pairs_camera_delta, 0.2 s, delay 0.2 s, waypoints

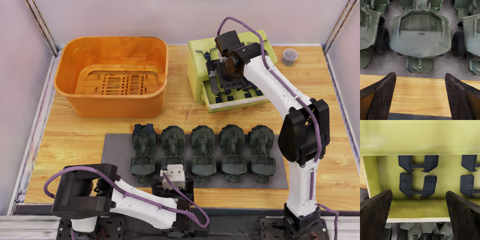R 157 -105 1011, -6 7 100, 98 -17 7, 72. L -20 201 938, -2 -57 82, 100 -4 0, 66. Camera 969, -1 -51 -86

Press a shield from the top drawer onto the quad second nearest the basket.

R: position x=-1 y=+18 z=+28 rotation rx=+0.5 ry=-0.8 rz=-0.3 grip=+1 | L: position x=+0 y=-3 z=+9 rotation rx=+0.2 ry=-0.6 rz=+0.8 grip=+1
